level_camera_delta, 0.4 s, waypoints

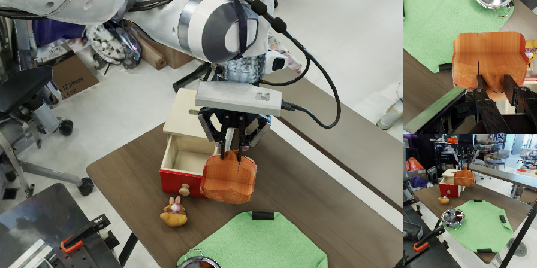R 58 627 516, -4 96 -27, -99 1 17, 29. Camera 817, 0 74 67, 100 0 0

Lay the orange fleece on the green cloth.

R555552410532498496471
